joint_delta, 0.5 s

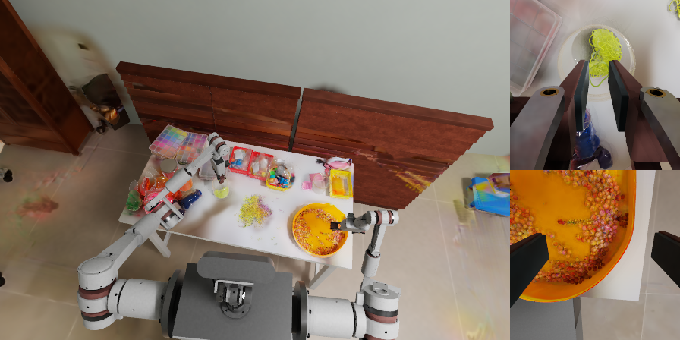R joints 123 -68 -83 -117 28 137 8, 393 -410 137, 23 1 -97, -3 -100 -2, 78. L joints -139 -94 134 -76 -32 113 7, 599 162 132, 1 -1 -100, -82 -57 0, 16. Camera -104 -37 1333, 54 3 -84, 9 -100 3

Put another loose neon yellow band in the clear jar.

L540507517522524440510484
